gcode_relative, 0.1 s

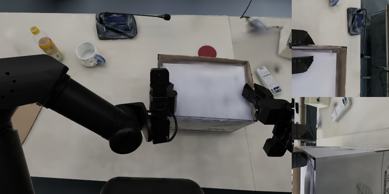R 416 -359 199, 77 1 -64, 0 100 0, 24. L 428 -40 200, 68 0 -73, 0 -100 0, 23. Camera 149 -10 848, 33 4 -94, 2 -100 -3

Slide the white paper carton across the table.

T1 G91 G1 X0.4 Y-0.8 Z0.0 A0.0 B0.0 C0.0 S19.7
T2 G91 G1 X-0.2 Y-1.1 Z0.2 A-0.2 B-0.1 C-0.1 S20.5
